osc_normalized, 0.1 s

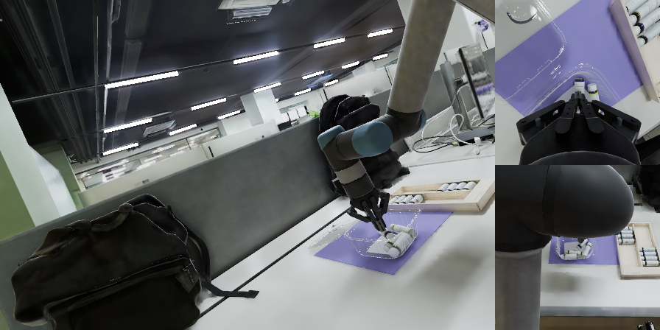R 551 -21 46, -7 -12 -99, -58 -80 14, 1. Camera 71 598 381, 86 -51 -5, -49 -79 -37

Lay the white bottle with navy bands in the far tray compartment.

[0.005, 0.003, 0.008, 0.000, 0.000, 0.000, 0.99]
